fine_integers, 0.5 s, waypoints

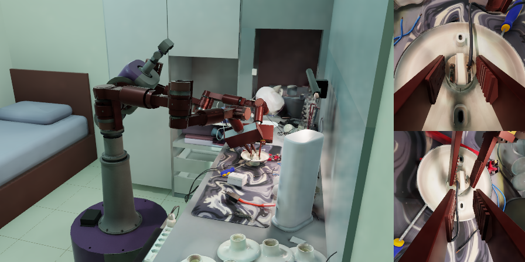R 727 -108 101, 39 49 -78, 92 -12 38, 18. L 751 -62 57, -8 -71 -70, -99 11 0, 33. Base. Camera 618 -1658 754, -9 93 -34, 99 10 0
72735,-10751,10069,-20588,-20326,-10020,1813,75063,-6230,5677,16464,-18351,6852,3345,0,0,0

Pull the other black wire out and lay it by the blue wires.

73405,-10339,7650,-20598,-20374,-9966,1842,75247,-5826,5603,16504,-18351,6834,0,-2,0,7
